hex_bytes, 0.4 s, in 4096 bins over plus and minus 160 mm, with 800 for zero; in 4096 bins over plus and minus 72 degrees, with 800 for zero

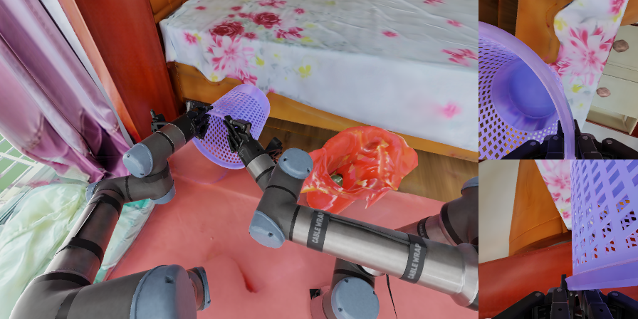R -40 524 566, -52 -17 84, -32 95 0, 16. L -103 526 620, 50 18 85, -14 -95 29, 13. Camera 969, -1 79 62, 100 1 0

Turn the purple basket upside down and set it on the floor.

8007F0802806800804FEE8047FB800800800800670
